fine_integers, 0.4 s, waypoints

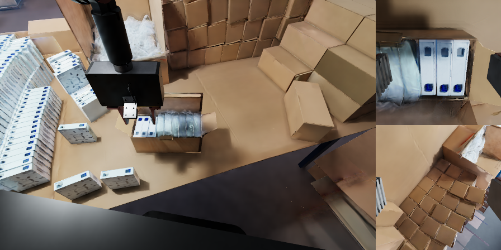R 419 -333 365, 44 72 -54, -10 64 76, 70. L 386 180 171, 0 0 -100, -17 99 0, 66. Base. Head 10 52. Camera 105 9 539, 61 9 -79, 16 -99 1
41934,-33318,36490,1381,24176,11647,7000,38584,18040,17138,2664,-31258,20,6588,0,0,0,1733,9081

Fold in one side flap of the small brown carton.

40009,-28560,29186,167,28139,9240,7000,38593,18043,17151,2661,-31276,27,6500,1,0,-1,1732,9061
